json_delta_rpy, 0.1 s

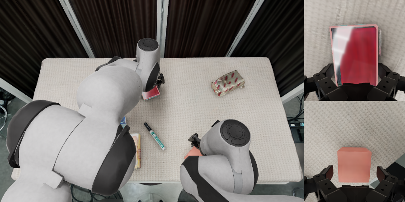R 292 -201 93, -1 0 -100, -69 -73 1, 85. L 601 19 15, -2 1 -100, 33 -94 -1, 85. Camera 178 -8 872, 39 1 -92, 3 -100 0

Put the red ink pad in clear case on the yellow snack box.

{"left": {"position": {"x": 0.0, "y": -0.1, "z": -0.4}}}
